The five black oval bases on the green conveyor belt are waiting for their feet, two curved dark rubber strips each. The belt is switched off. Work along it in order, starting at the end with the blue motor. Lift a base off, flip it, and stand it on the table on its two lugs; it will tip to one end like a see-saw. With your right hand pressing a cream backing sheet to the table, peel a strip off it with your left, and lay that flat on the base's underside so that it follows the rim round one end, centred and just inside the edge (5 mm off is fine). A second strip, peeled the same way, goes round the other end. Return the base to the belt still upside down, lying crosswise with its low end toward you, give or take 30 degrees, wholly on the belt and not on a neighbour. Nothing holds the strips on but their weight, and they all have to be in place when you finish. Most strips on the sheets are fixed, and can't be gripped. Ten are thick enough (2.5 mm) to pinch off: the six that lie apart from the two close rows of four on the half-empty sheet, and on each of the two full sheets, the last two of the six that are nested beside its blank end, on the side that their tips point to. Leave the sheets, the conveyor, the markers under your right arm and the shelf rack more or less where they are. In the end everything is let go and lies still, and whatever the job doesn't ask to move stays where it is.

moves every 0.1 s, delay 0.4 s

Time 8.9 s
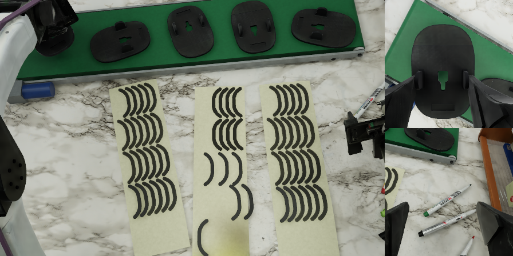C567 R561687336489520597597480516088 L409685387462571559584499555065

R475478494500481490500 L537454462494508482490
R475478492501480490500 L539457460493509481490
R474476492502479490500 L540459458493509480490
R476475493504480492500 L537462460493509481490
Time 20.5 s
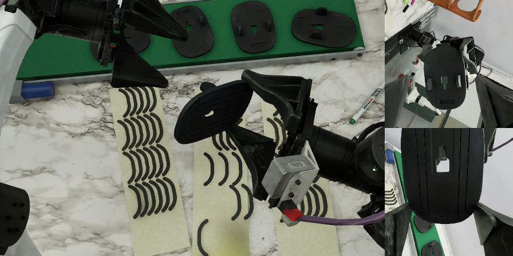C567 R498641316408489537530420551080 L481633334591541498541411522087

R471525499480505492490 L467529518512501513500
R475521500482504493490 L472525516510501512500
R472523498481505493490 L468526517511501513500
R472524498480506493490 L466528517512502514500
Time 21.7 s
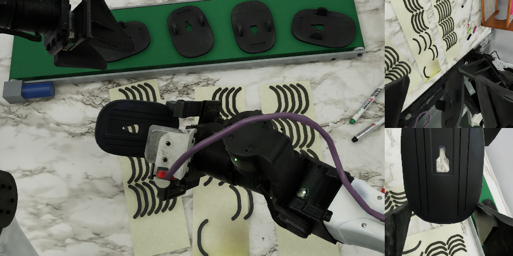C567 R471661316413525543526450583079 L457646345575564518566427483087

R473524493481509493490 L459533512507507517500
R476519495484508494490 L464531511505506515500
R474522494483509494490 L460533510504508516500
R474525492482511492490 L458535508504509518500
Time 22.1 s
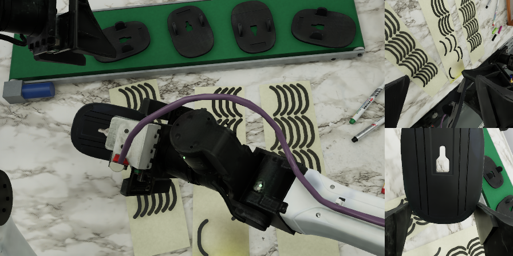C567 R461667316418536544530463588079 L449651347567570523574439471087

R477520493485510494490 L463532507502508516500
R475523492484511493490 L460532504501509517500
R477528491483511492490 L459533503500510517500
R478523494485511493490 L462532502499509515500
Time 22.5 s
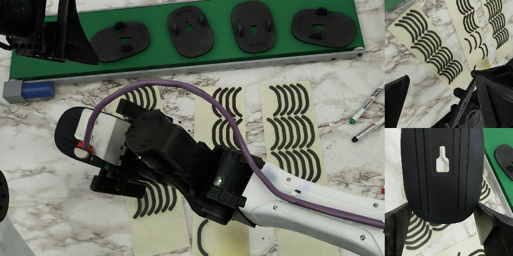C567 R452673316423546544536475590079 L440655349559577526579453460087

R477527493486511493490 L461533500497510515500
R480532491485512491490 L461533498496510516500
R479531491486512492490 L462533497495510516500
R481536492487511492490 L461534495494510516500
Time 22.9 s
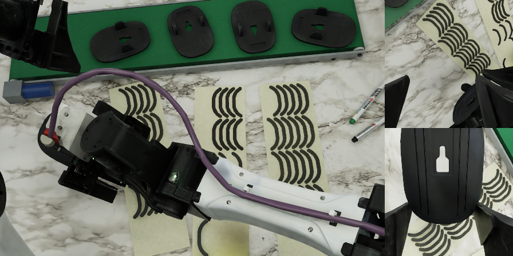C567 R442679316430555545545486588079 L430660351549583527581469449087

R488542491488509491490 L461534495494511515500
R491541493490508492490 L463533495494510514500
R497529493493506493490 L471529496494507510500
R502524493496504495490 L475526497494506509500
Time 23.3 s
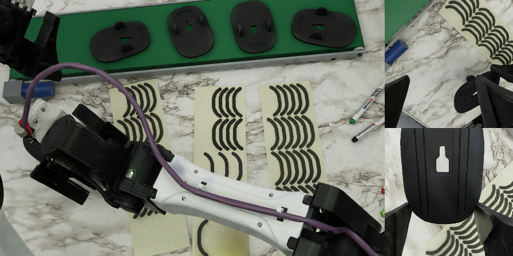C567 R432687316436563545554495584079 L421664352539589526579483440087

R503517494498502496490 L477524499495505508500
R500514495 L477524499495504507500
R500518496 L478525498494503506500
R500519496 L481523498494502505500
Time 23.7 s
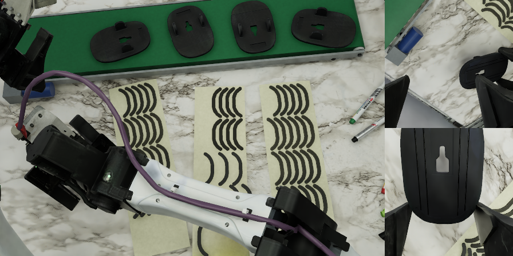C567 R427699316443570543561500580079 L413669350530593523574493433087

R500520496 L484522498494502504500
R500519496 L486522498494501504500
R500518496 L486522498494501503500
R500518496 L485522498494500503500
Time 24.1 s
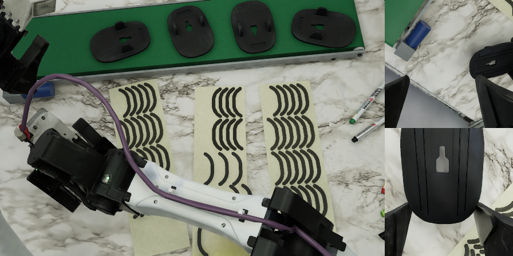C567 R427702316445571544562500578079 L409671351525594522570498429087

R501518496 L485521498494500503500
R500516496 L487520497494500502500
R501513496 L489520497494499502500
R501511496 L491519497493499501500
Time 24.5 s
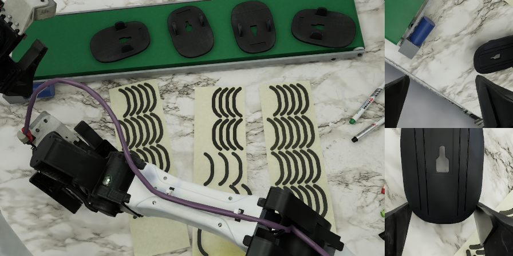C567 R427705316445571544562500578079 L407672351522595521568501427087

R502509496 L492519497493498500500
R502507496 L492518497494498500500
R502508496 L493516497494498500500
R502507496 L494514497495498500500
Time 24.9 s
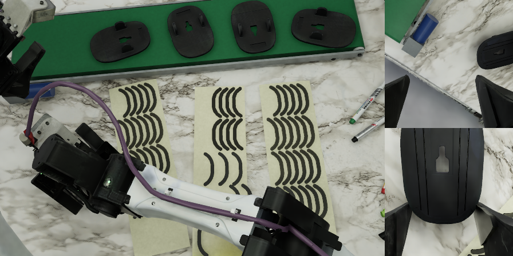C567 R427708316445571544562500578079 L405672351520596521566502425087

R501505496 L496510497496499500500
R500502497 L499505497
R501502499 L500501498
hold
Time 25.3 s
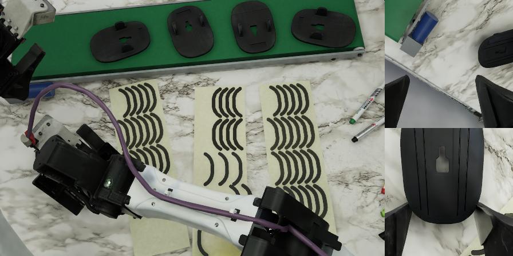C567 R427709315445571544562500578079 L404675351520596518567500426087

L501499498
L501499498
hold
hold
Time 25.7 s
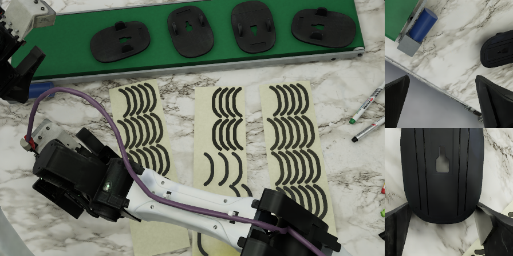C567 R427710314445572543562499579079 L403677351519597516567499426087

hold
hold
hold
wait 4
R500499500500500500514 L500499500501500500460
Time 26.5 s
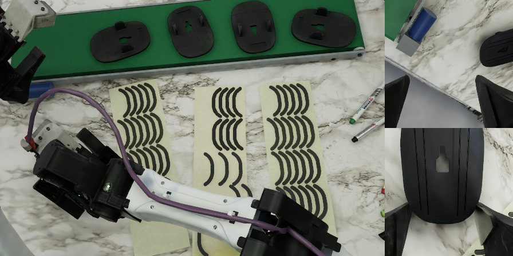C567 R427710314446572543562499579079 L403677350519597516567498426087

R500499500500500500509 L500499500501500500460
R500499499500500500508 L500499501501500500460
L500497502502500500463
R501498499 L500496503502500500467
R503497498 L500497503502500500481
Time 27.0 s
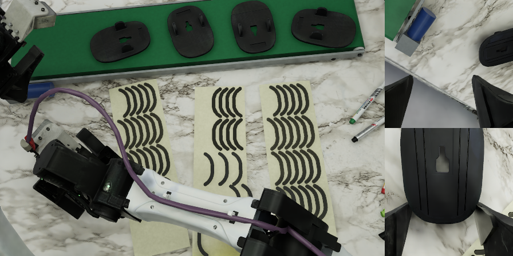C567 R427710314446572543561499579083 L403678350520597515567498426063

R505495497 L500497502
R506492495 L500497502
R508488494 L500497502
R510486493 L500497502
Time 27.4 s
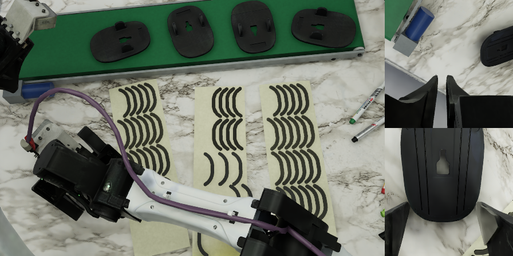C567 R427710314446572543561499579087 L403678349520597514567497426012

R510485493 L500497502
R510484492 L500497502
R509482491 L500497501
R509480491 L500497501
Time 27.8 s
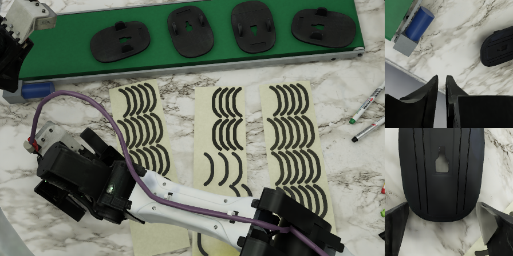C567 R428711314445571544562499579087 L403678349520597514567497426012

R508479491 L500497501
R505479492
R502479493
R500479494
